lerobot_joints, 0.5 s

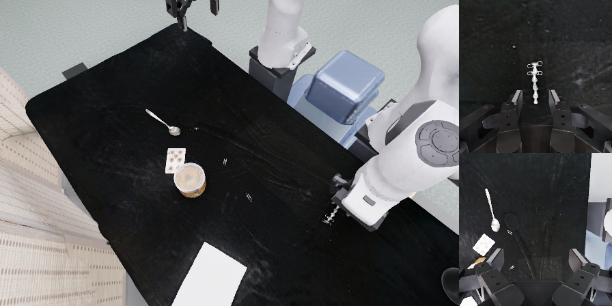R joints 0 -41 -1 -153 0 113 46, 330 -258 318, 0 0 -100, -100 3 0, 85. L joints -3 -8 8 -170 2 162 -45, 320 276 78, 0 0 -100, 5 -100 0, 36. Camera 651 206 704, -30 -34 -89, -74 67 0
{"right_j1.pos": -0.5, "right_j2.pos": -41.2, "right_j3.pos": -0.9, "right_j4.pos": -153.4, "right_j5.pos": -0.5, "right_j6.pos": 112.6, "right_j7.pos": 45.7, "right_grip.pos": 100, "left_j1.pos": -2.5, "left_j2.pos": -7.6, "left_j3.pos": 8.3, "left_j4.pos": -170.2, "left_j5.pos": 2.3, "left_j6.pos": 162.3, "left_j7.pos": -44.7, "left_grip.pos": 42}

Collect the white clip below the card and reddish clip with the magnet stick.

{"right_j1.pos": -0.5, "right_j2.pos": -41.2, "right_j3.pos": -0.9, "right_j4.pos": -153.4, "right_j5.pos": -0.5, "right_j6.pos": 112.6, "right_j7.pos": 45.7, "right_grip.pos": 100, "left_j1.pos": -0.4, "left_j2.pos": -17.0, "left_j3.pos": 7.3, "left_j4.pos": -172.4, "left_j5.pos": 5.2, "left_j6.pos": 155.3, "left_j7.pos": -47.0, "left_grip.pos": 42}
